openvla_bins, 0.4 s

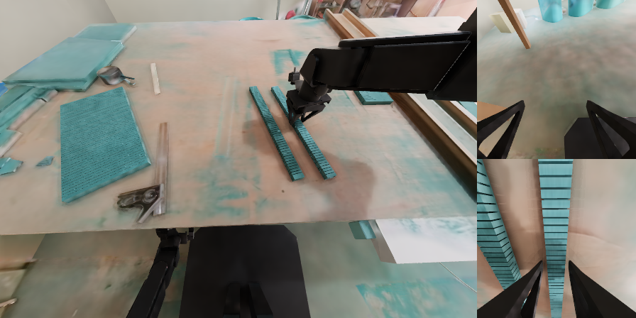R 191 -128 465, 0 50 86, 97 -22 13, 40. L -270 283 660, -8 -47 88, 99 7 13, 100. Base. Camera 362, 0 -50 -87

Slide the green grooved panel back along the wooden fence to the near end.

124 109 98 127 126 129 111 128 128 128 128 128 128 253 128 128 128
